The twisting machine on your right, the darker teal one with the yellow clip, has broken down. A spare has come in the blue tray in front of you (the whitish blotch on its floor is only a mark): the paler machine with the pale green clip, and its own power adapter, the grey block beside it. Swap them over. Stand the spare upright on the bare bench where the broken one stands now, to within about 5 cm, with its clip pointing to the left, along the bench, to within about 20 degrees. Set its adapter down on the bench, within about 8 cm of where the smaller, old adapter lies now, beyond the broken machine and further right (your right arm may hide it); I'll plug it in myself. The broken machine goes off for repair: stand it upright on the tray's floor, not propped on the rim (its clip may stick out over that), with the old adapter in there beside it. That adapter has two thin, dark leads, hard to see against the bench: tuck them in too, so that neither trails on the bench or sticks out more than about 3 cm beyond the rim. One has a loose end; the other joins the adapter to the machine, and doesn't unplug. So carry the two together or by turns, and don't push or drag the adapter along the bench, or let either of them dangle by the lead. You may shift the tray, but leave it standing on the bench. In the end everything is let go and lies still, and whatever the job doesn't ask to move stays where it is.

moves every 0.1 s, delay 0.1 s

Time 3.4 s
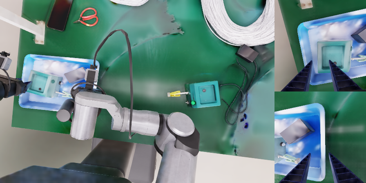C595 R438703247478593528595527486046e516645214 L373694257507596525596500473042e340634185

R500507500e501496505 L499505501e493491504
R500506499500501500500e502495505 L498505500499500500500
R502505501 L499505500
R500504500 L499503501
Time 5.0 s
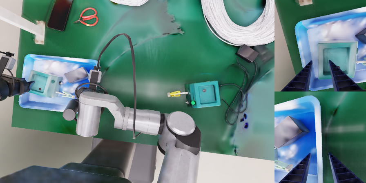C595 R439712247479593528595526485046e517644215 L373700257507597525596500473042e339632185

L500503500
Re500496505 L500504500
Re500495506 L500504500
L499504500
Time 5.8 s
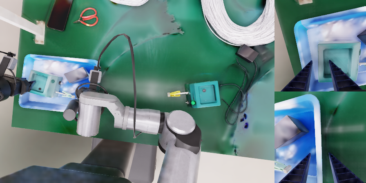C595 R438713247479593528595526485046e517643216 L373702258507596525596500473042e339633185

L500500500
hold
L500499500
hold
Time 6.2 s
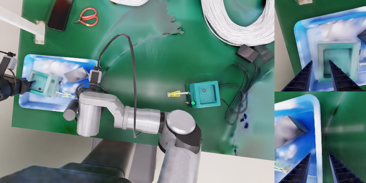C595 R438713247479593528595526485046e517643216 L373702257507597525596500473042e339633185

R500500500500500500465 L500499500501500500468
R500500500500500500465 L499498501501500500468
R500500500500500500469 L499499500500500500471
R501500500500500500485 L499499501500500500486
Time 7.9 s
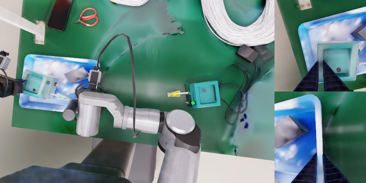C595 R439712247479594528595526485014e518642216 L374689257510597524593500463011e336628189

R513489507500499501490 L531480504501522500490
R518489511 L540491505501521500490
R530492519501499501490 L548498502500522499490e506497534
R538495524501498501490 L549500502500521500490e509498536
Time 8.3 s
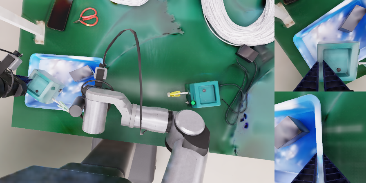C595 R448710250479594527596525487014e526639216 L389684258517596520577500436011e337626199

R544496527 L548500501500522500490
R545496525501499502490 L549499500500522499490
R546497524 L548500498500521499490
R547497524500499501490 L548500497500522500490
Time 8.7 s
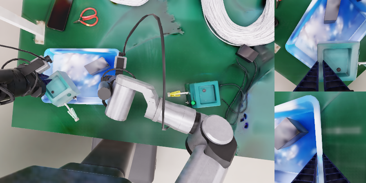C595 R468709260478594527596526489014e540633214 L409684258523596514552500415011e344628213

R547497524e524489488 L547500496500522500490e524499535
R548497525501500500490e521491486 L548500496500521499490e524495534
R548498522501500501490 L546500494500521500490
R549497521 L547500492500522500490
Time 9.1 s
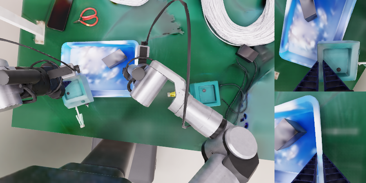C595 R486709267477594525596526492014e549628210 L426685256525596507527500404011e354629225

R551497521501500500490 L547500491500522500490
R550497520 L547500490500521500490e535494527
R551497520501500501490 L546500488500521500490e536491526
R552497519502499501490 L545501488501521500490
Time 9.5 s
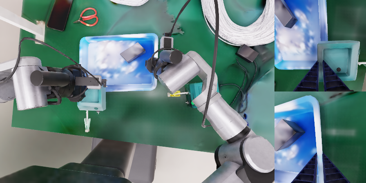C595 R507709274476594525596526494014e555623207 L445685252526596499495500400011e369629235

R553498518e505498495 L546501486500521500490
R552498517501500500490e501500498 L546500485500521500490
R551498515 L544500483500521500490e543489514
R552497515501500500490 L544501482500521500490e544487512
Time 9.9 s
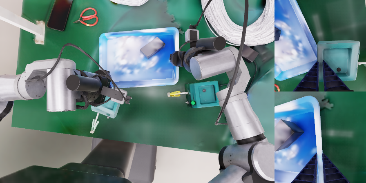C595 R532709280476594524597526497014e557621206 L467685244525596490460500408011e389627242

R550497514 L542502483500521501490
R547497513501501501490 L540504482500521501490
R534498510 L530515486500521500490
R524499508 L520525490500520500490
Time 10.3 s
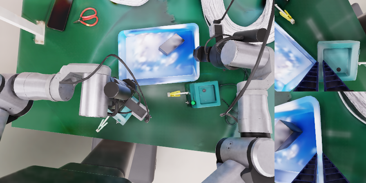C595 R549709283475594524597526498014e555620210 L482687238521596484435501424011e404625244

R511502507 L507531495499512501490
R507504506 L503530498499506501490e507501498
R503503505 L499523499e503497501
R503502504 L500512500
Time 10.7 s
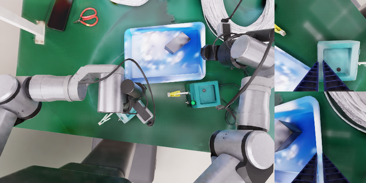C595 R554711284475594524596527497014e552620214 L485700236517596480424500435011e410626242

R501500504 L501507499
R500499504 L501507498
R500499504501500499533 L500504498500500500531
R500500504501499499533 L500502498500500500531e500495503
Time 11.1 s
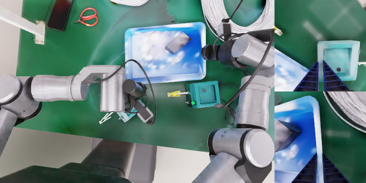C595 R555711284475594524596526497017e551620215 L485702236517596480424500435015e410626242

R499499504502499500524 L500501498500501500523e500495503
R499500502501500500506 L498501501500501501505
hold
hold
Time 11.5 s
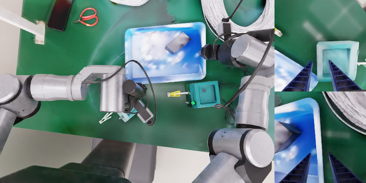C595 R555711285475594525597526498045e551620215 L485702236517596480423500436041e411625243

hold
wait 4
R500496500 L500494500
R500493500 L500488500
R501486499500503499500 L498475501501493499500
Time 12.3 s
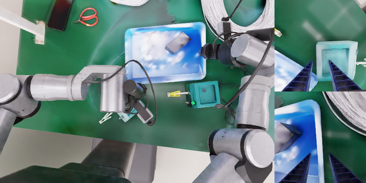C595 R554710286475594525597526498045e552619214 L485700236517596479423500436041e410624243

R500481499499505499500 L495465502500486498500
R495481501499510497500 L481467505500482497500
R491483501499517494500 L467472507500477497500
R482489503499517493520 L452483508499476498500
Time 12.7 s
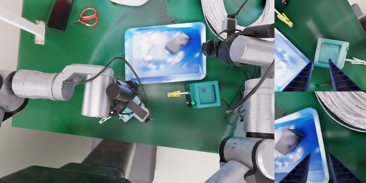C595 R554703286483595527596522482045e557616210 L479688238524596484441501419041e400620246

R476494504499517494520 L446490509499477497500
R472496506499518494510 L441494509500476497500
R472498506499518494500 L442493508500476497500
R470499507499517494500 L442492508499476497500
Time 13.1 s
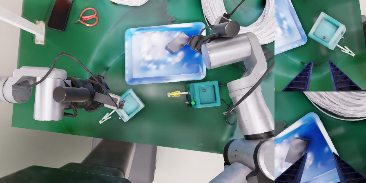C595 R544700289503596528586512451065e556615212 L453683243532595495479502402041e369618241

R471499506499518494500 L442492510499475497500
R471498507499518494500e474511520 L443493509499475498500
R473499506498517494500e470511522 L443493509499476498500e449481457
R477499506499515496500 L451494507499480498500e459480460
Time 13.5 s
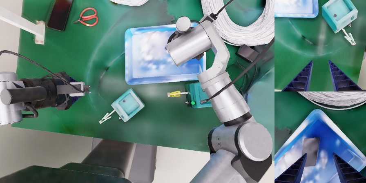C595 R532700292519595523570504429065e547618219 L429679248535593507516502401041e346611227

R483498505499513496500 L459496506499482498500
R491500502499509497500 L473498504500488499500
R494500501500505498500 L482499502500493500500
R500500499499503499500 L492499500500497500500
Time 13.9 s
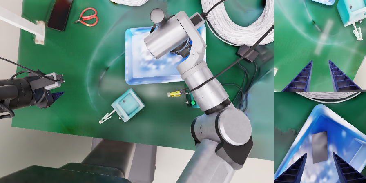C595 R527699294525595520560501420065e539619225 L418678250535593513533501406041e336604217

L497500499
hold
hold
hold
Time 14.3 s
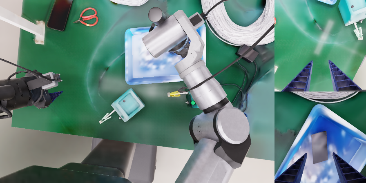C595 R527699294526595519559500419065e538620225 L416678250535593513534501406041e335603216

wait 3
R499506500500499499500
R499511500
R499516499
R501517499
R500515498
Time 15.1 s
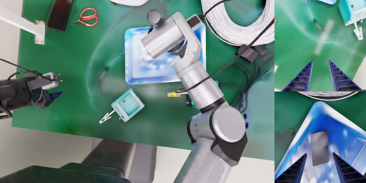C595 R526703294526595520560500420065e537621225 L416678250535593513534501406041e335603216

R501512499
R501510499
R501507499
R500506499
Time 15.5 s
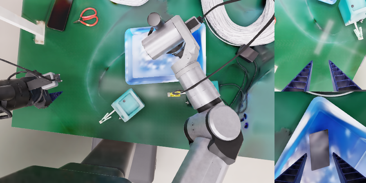C595 R526708294526595519560500420065e535623225 L416678250535593513534501406041e335603216

R500506500
R500507499
R501507499
R501506499
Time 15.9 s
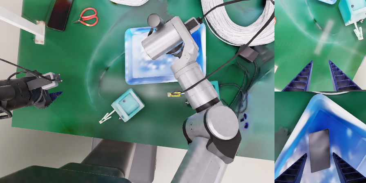C595 R526710294526595519560500420065e534624225 L416678250535593513534501406041e335603216

R501504500500499500460
R500502500500499500460
R500502499500500500460
R500502499500500500460
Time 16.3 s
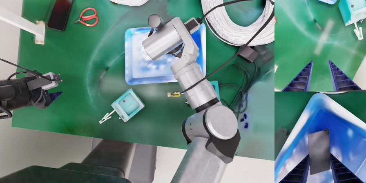C595 R526710294526595520560500420045e534624225 L416678250535593513534501406041e335603216

R500501499500500500460
R500501499500500500460
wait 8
R500495499
R500488499
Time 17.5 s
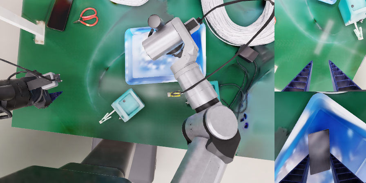C595 R526710294526595520560500420045e534624225 L416678250535593513534501406041e335603216

R494483496500504499490
R486481494501509500490
R471487485501511500490
R460493477501513500490
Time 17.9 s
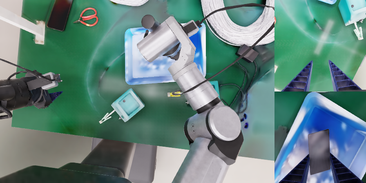C595 R521705289529594516549499413046e534624225 L416678250535593513534501406041e335603216

R451498470500514501490
R452498467500515500490
R455498470500513500490
R458498473500512500490
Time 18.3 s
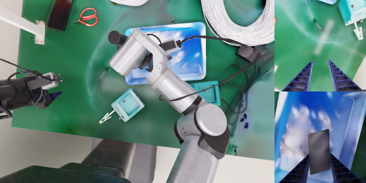C595 R501704275531595509528500404046e528628225 L416678250535593513534501406041e335603216

R472504482500510500490
R483511489500508500490
R496512495500505499490e496496504
R499510499e501492505
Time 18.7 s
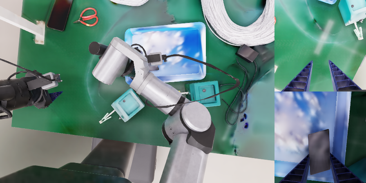C595 R492708269532595505516499401046e522632225 L416678250535593513534501406041e335603216

R504505504
R501505502
R500502502500500500520
R500501501500500500520
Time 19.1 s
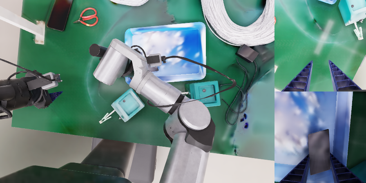C595 R493710269533594505516499401047e522630226 L416678250535593513534501406041e335603216

R500500501500500500516
hold
hold
hold
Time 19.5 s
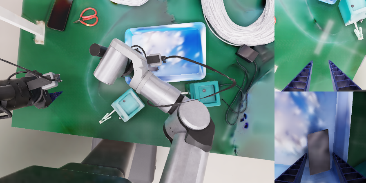C595 R493711270533594504516499401064e522630226 L416678250535593513534501406041e335603216

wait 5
R500494500
R500488500
R503476502501498500500
R506468502501495500500
R520475505502492500530e526477504
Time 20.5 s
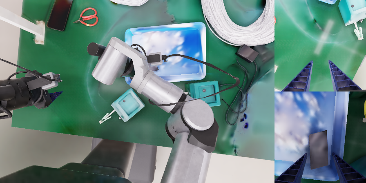C595 R494702270532594506519499402064e526627227 L416678250535593513534501406041e335603216

R532486506502491499530e533476500
R549496507501489497517
R554501507501488499500
R560504506501489499500
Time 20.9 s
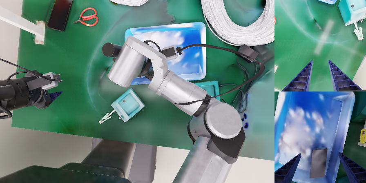C595 R509698273532594512533501406094e538620225 L416678250535593513534501406041e335603216

R558504506501489499500
R558503506501489498500
R558503506501490498500
R558503506501490499500
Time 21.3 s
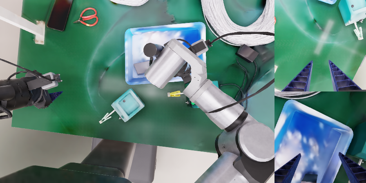C595 R533700276531593519550501413094e553614216 L416678250535593513534501406041e335603216

R560503506501490499500
R561503506501490498500e518495478
R560503506501490498500e514498480
R560503506501490499500
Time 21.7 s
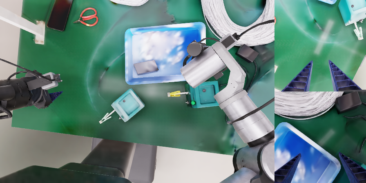C595 R560701279528592527566501425094e561610207 L416678250535593513534501406041e335603216

R562502506501490499500
R563502506501491498500
R563502506501491498500
R555502505501492499500
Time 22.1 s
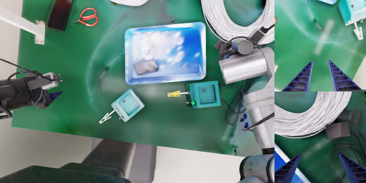C595 R585702283524591533579501439094e563610204 L416678250535593513534501406041e335603216

R547502504501494499500
R531501504501496499500
R521499503
R509500502
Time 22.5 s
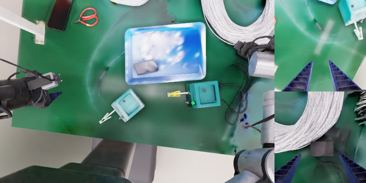C595 R598703284523591535583500445094e562611206 L416678250535593513534501406041e335603216

R503499501
hold
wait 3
R500505500500500500493
R501510500500501499493
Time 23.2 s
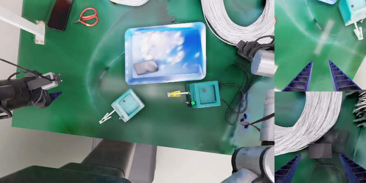C595 R599703284523591535583500444093e561612207 L416678250535593513534501406041e335603216

R500515499
R501516498
R501514498
R501511498
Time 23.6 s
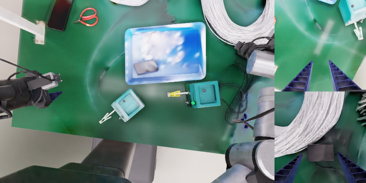C595 R599709284524591535583500444088e558615209 L416678250535593513534501406041e335603216

R501508499
R501506499
R500505500
R500505500
